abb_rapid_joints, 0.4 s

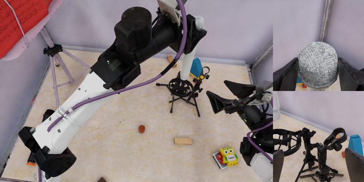R joints -11 81 39 58 -48 12, 410 -252 274, 78 60 16, 62 -79 -2, 82. L joints -39 121 139 -11 11 -8, 461 -111 478, 64 -76 12, -77 -63 13, 51. Camera 69 0 797, 49 5 -87, 11 -99 0
T_ROB_R: MoveAbsJ [-11.1,81.2,38.7,57.6,-47.9,11.6], vmax, fine, tool0;
T_ROB_R: g_MoveTo 81.7;
T_ROB_L: MoveAbsJ [-39.1,121.2,139.3,-10.7,10.6,-8.3], vmax, fine, tool0;
T_ROB_L: g_MoveTo 50.7;

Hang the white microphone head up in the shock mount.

T_ROB_R: MoveAbsJ [-11.0,80.0,40.4,57.2,-48.0,12.6], vmax, fine, tool0;
T_ROB_R: g_MoveTo 82.5;
T_ROB_L: MoveAbsJ [-38.3,122.2,138.2,-10.9,11.3,-9.3], vmax, fine, tool0;
T_ROB_L: g_MoveTo 32.7;
